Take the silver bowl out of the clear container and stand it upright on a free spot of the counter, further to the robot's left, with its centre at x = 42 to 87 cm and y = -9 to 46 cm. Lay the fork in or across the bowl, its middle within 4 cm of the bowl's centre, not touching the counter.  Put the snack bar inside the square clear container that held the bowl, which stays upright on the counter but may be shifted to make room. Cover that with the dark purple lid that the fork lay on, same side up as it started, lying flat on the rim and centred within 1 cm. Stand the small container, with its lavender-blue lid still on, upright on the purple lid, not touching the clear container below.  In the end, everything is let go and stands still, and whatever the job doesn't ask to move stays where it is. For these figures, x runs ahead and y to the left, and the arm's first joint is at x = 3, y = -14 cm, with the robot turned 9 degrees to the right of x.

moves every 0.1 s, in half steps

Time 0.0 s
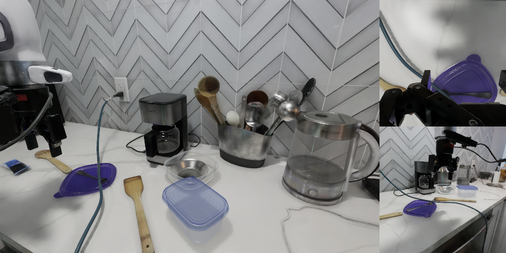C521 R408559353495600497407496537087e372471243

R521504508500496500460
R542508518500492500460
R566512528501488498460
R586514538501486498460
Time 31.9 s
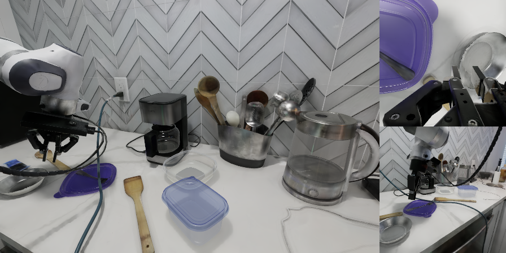C521 R387577379462592495417463458022e384472274

R555498516510452474500
R557504521510452471500
R558508528511452472500
R557512534511452472500
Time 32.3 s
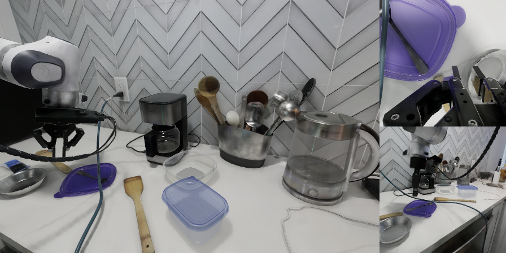C521 R394576381475597493425477438022e384472275

R558514537513452473500
R559516538513452473500
R559514538513452473500
R554518535513452473500
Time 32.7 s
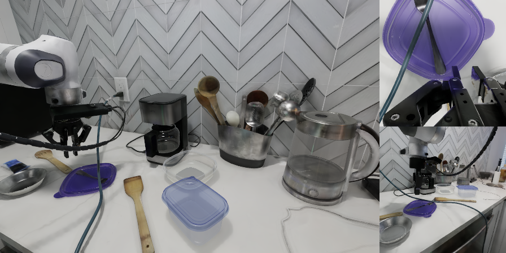C521 R401577385489599496439490421022e384472276

R547520532513454473500
R535520524511466478500
R524526514505478485500
R517530506503486490500
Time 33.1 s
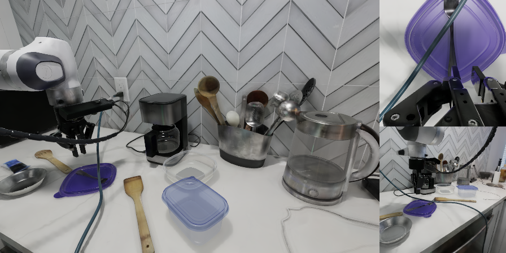C521 R406578389497600500451499413022e385473277

R515532505501492494500
R515534505501494494500
R515532505500494496500
R516532503500494496500
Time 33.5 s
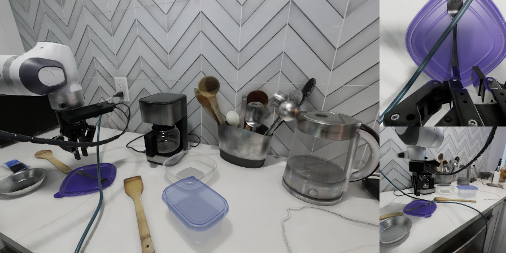C521 R406581389498600500453499412022e385473278

R516530503500496496500
R516524503501496494500
R515518501501496494500
R515514501501496494500
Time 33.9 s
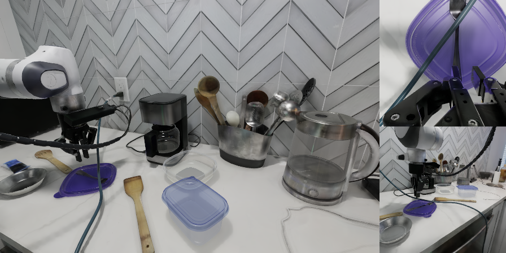C521 R406583390498600500453499412022e385474279

R513512500
R513512500
R513512500
R510510498
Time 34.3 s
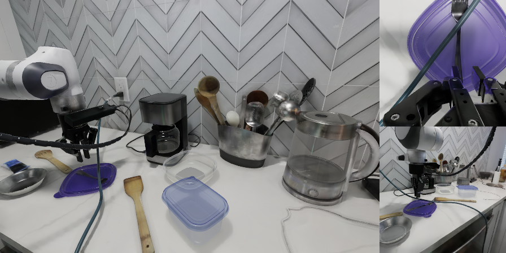C521 R407583390500600500454500411022e385474280

R507508499
R504504500
hold
hold
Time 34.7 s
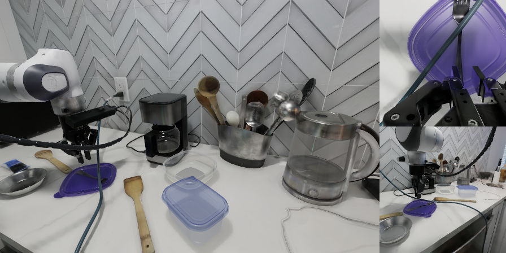C521 R408584389501600500455501411022e386474280

hold
hold
hold
hold
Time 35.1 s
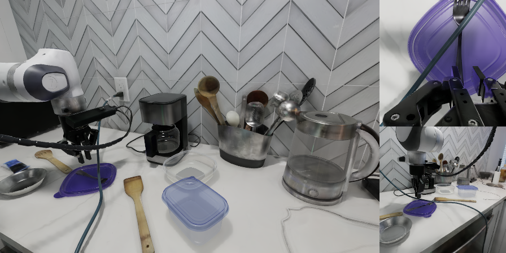C521 R408584389501600500455501411022e386474280

R496522503
R494542504499498502500
R494544504
R495550502
